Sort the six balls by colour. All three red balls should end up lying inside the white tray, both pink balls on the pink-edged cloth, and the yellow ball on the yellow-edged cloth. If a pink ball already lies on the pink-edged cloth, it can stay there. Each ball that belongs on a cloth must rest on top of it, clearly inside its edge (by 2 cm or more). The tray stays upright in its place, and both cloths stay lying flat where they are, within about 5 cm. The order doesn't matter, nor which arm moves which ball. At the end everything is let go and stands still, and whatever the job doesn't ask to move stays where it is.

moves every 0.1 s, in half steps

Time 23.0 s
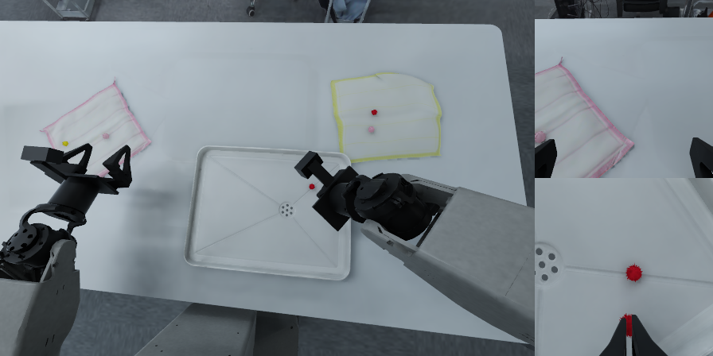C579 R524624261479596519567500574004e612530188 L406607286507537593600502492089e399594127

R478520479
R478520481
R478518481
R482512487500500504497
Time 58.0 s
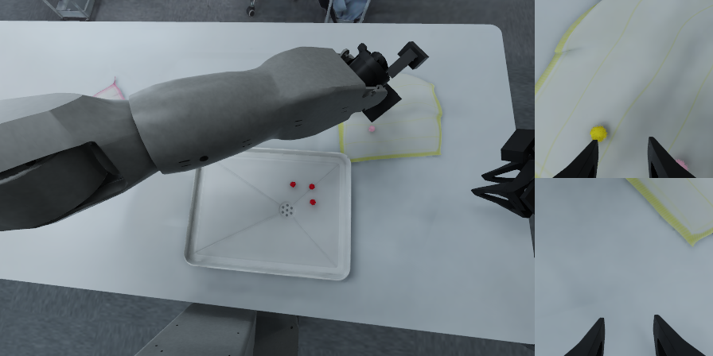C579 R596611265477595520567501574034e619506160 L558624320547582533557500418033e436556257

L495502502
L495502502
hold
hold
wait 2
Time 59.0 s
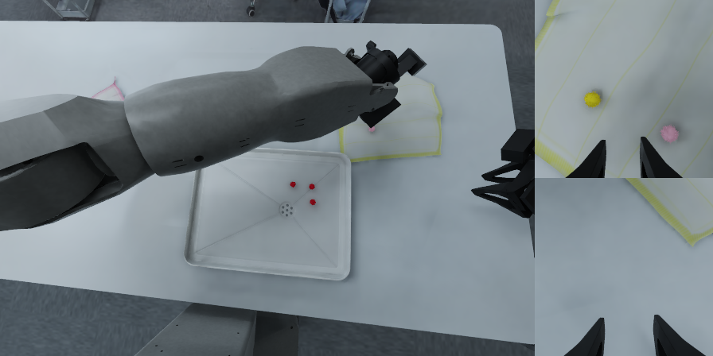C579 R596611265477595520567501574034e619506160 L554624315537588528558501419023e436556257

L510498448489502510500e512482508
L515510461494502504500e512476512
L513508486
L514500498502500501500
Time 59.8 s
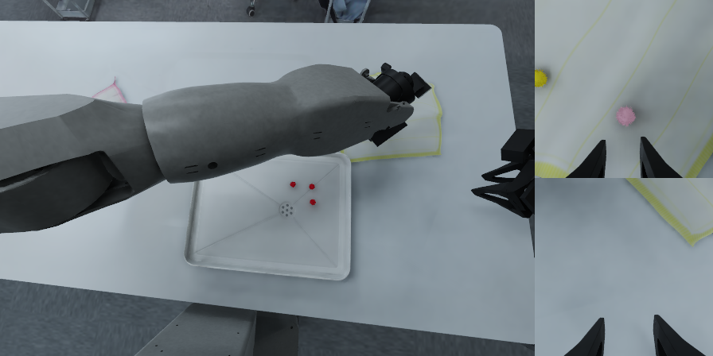C579 R596611265477595520567501574034e619506160 L556630304532592521557499418023e440554257

L509510504
L513504510
L511500505
L510500498
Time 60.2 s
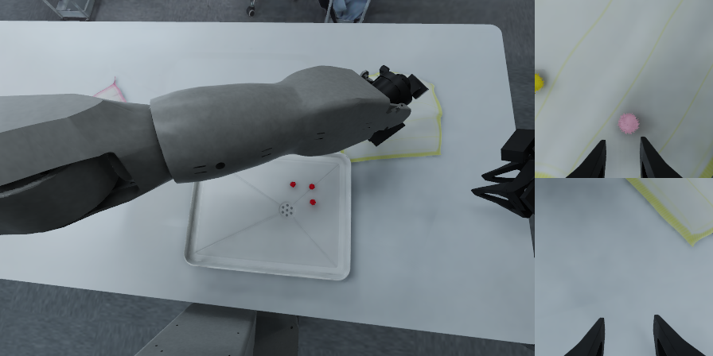C579 R596611265477595520567501574034e619506160 L557631305532592521558499418023e442553257

L507498499
L508496497
L505496498
L505498498
L504498500
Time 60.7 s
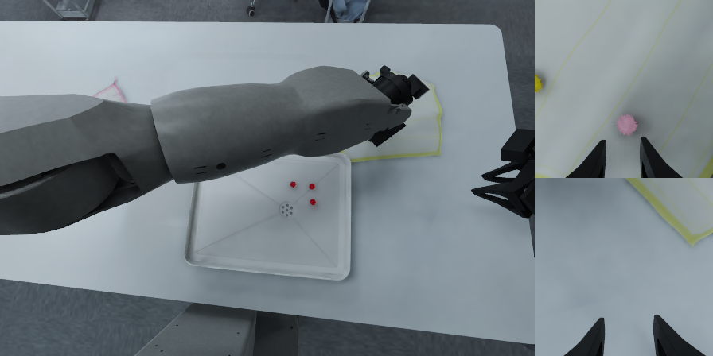C579 R596611265477595520567501574034e619506160 L558631305532592522557499418023e442553257

L503498499
hold
hold
hold
L505508504
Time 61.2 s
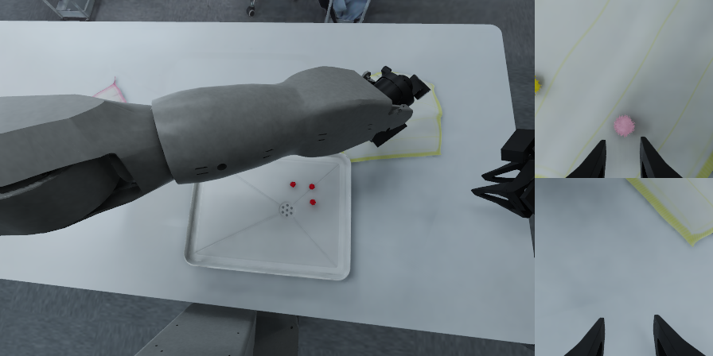C579 R596611265477595520567501574034e619506160 L558631305532592522557499418023e442553257

L506514505
L509514504
L509510500
L509512500
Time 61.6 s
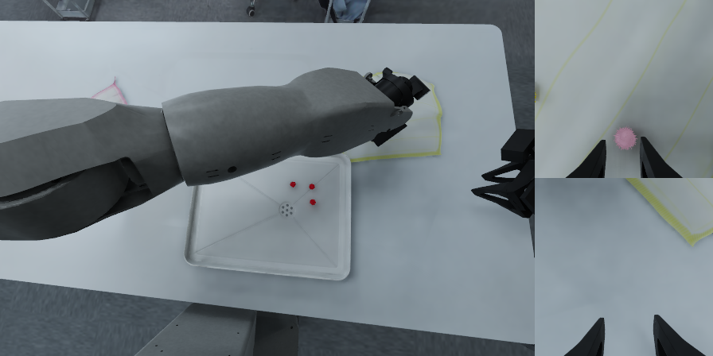C579 R596611265477595520567501574034e619506160 L559633306532592522557499418023e445553256

L506514501
L504510502
L504508500e508514486
L503508499e508516486
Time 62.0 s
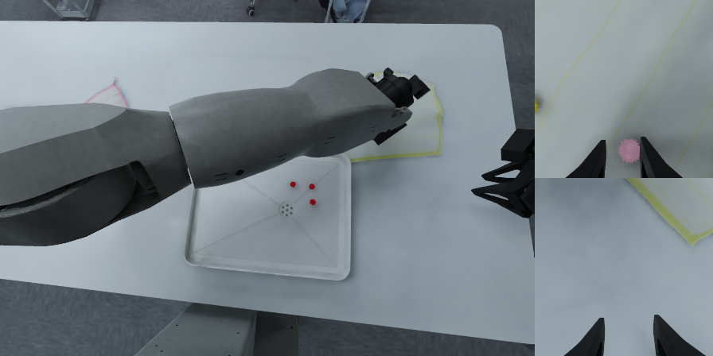C579 R596611265477595520567501574034e619506160 L560634308533592524557501418023e447553254

L501512492
L500508489
L501502494
L500502496
hold
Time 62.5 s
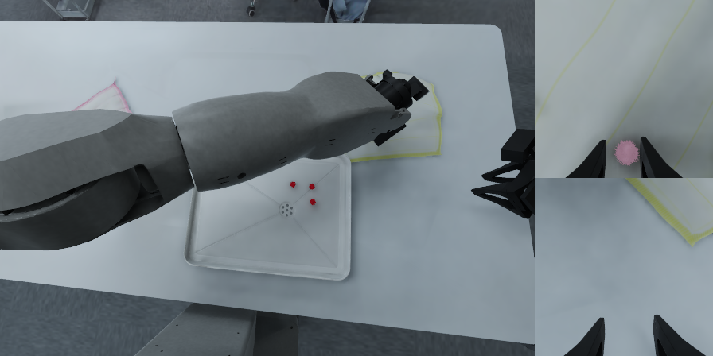C579 R596611265477595520567501574034e619506160 L560635307533592523557500418023e447555253

hold
L501500498500500500477
L501500498500500500477
L501500498500500500491
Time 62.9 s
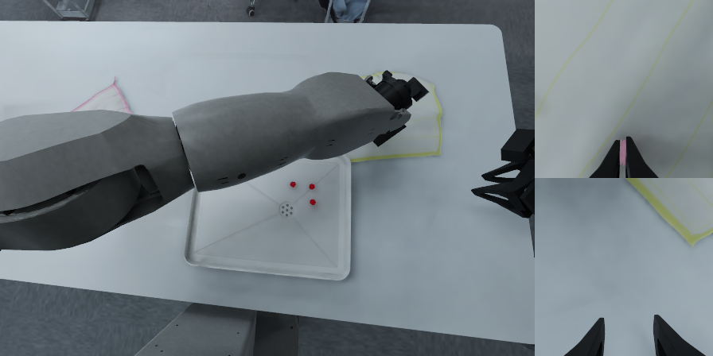C579 R596611265477595520567501574034e619506160 L560635307532592523557500418004e447555253

hold
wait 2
L497486501
L496470500
L485448500
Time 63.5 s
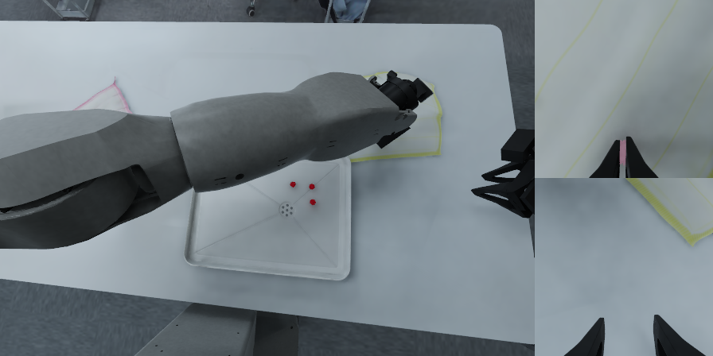C579 R596611265477595520567501574034e619506160 L561633305532592522557500418004e447555254

L470436504
L469458517
L478488521
L488502512
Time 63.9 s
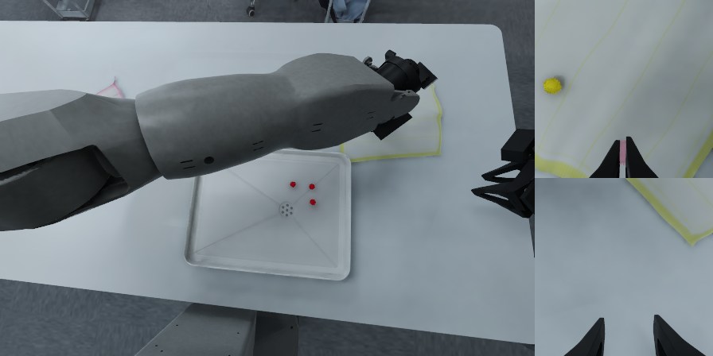C579 R596611265477595520567501574034e619506160 L557625307533592522557499418004e439554258

L497502503
hold
hold
L474488499
L448478499
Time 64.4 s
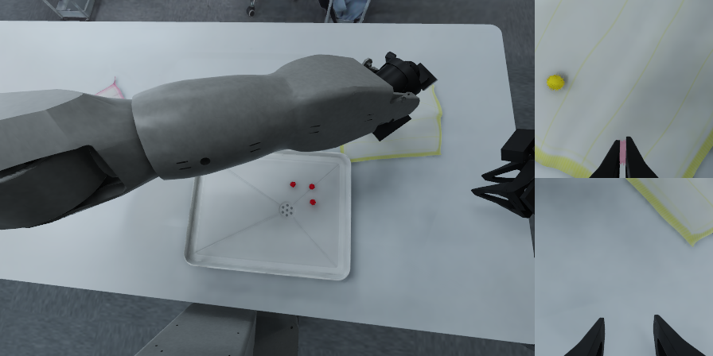C579 R596611265477595520567501574034e619506160 L556623304533592522556500417004e436553259

L430478500497500501496
L410490519e415476539
L409496518e414466541
L415486519
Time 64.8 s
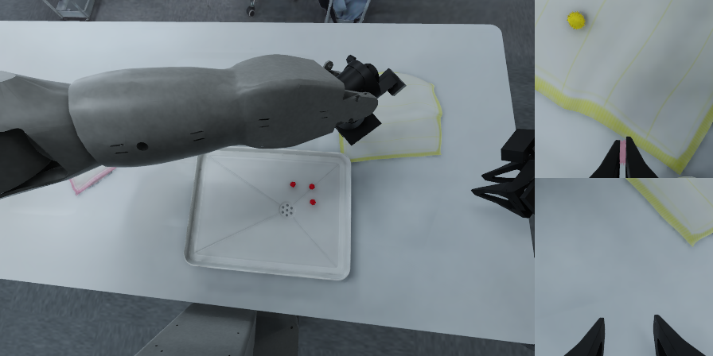C579 R596611265477595520567501574034e619506160 L540622304531593520556499417004e421552264

L425476521503498499496
L423490512
L422498507e426476518
L418500507e425472517
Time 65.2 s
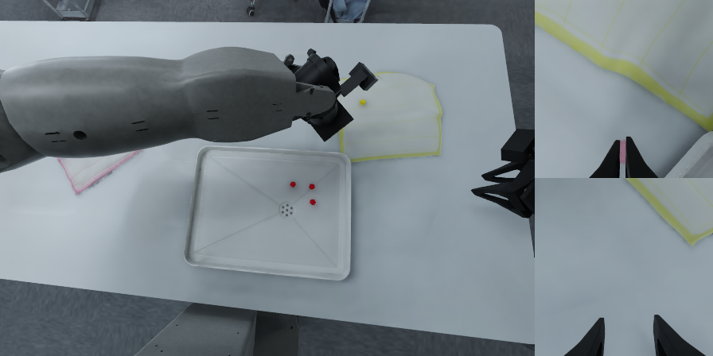C579 R596611265477595520567501574034e619506160 L529620304532593520556499417004e408550266

L417494514499498502496
L422486518
L423492512
L421498506
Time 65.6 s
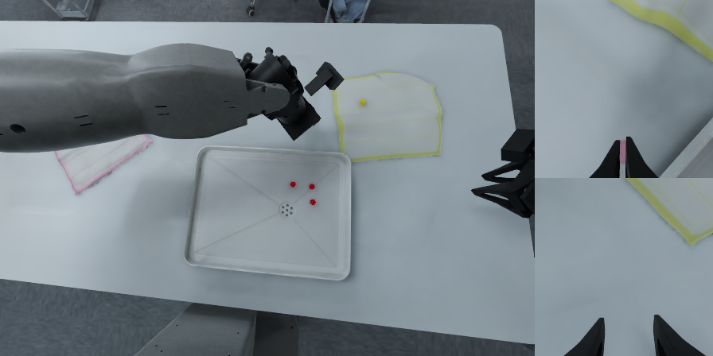C579 R596611265477595520567501574034e619506160 L512620305531593520556499417004e393546267

L420498508
L419498510501498503496
L419498510
L422496509
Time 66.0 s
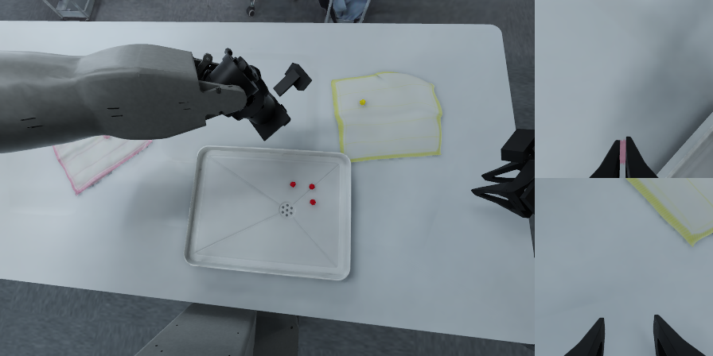C579 R596611265477595520567501574034e619506160 L499620305530593520557500418004e381544266

L421496506
L418498507
L418496507499498502497
L419494510
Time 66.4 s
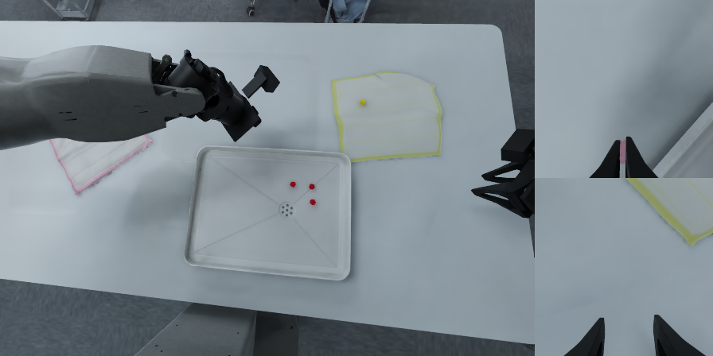C579 R596611265477595520567501574034e619506160 L483620304529594519556499417004e367541263

L422494509
L420496508
L418498507
L420498508499498502497
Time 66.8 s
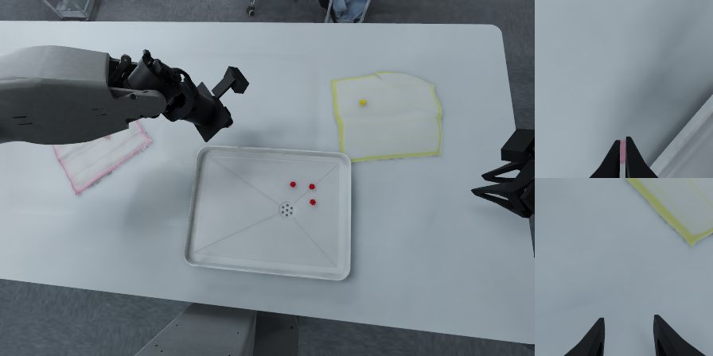C579 R596611265477595520567501574034e619506160 L468620304529594518556499417004e355537258

L419496510e441494465
L422492509e441496461
L420498504
L416506498
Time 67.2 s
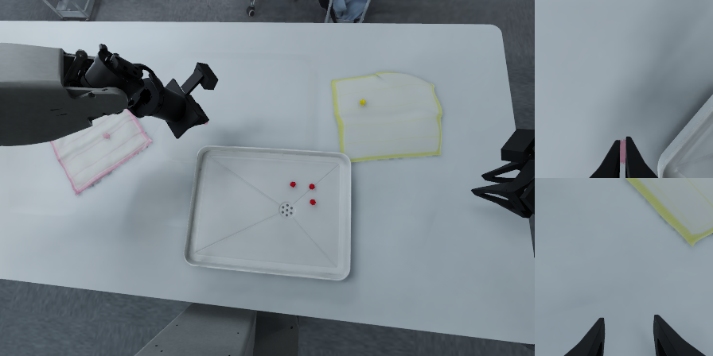C579 R596611265477595520567501574034e619506160 L453619305528594519556500417004e344535252

L419502501
L421496506499498502497
L421490511e451494458
L421490511e450498454
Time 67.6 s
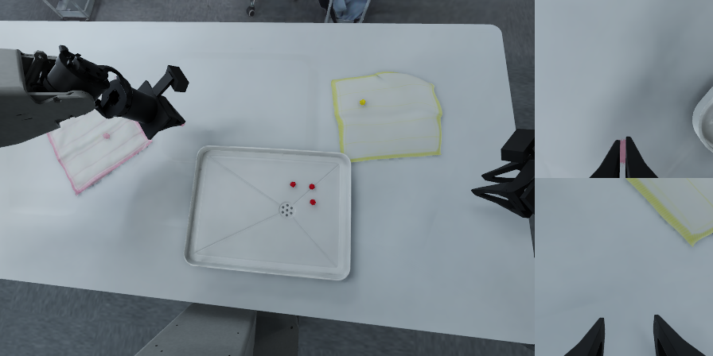C579 R596611265477595520567501574034e619506160 L439618306527594519556500417004e335532245

L419502501
L416512491
L419502499499498502497
L422494507e459492453
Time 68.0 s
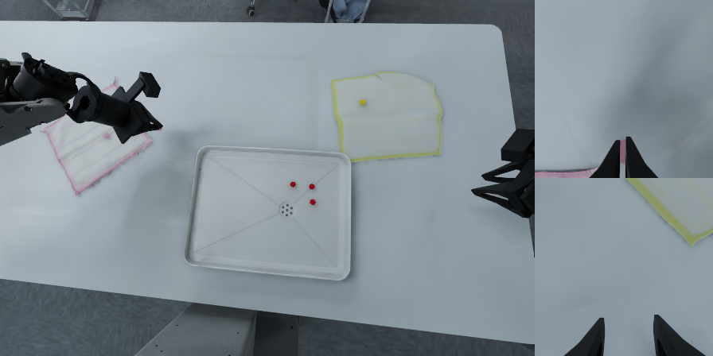C579 R596611265477595520567501574034e619506160 L425621304526595516556499417004e327530238

L423490512e462496452
L420498504
L417510489497496503497
L418504497
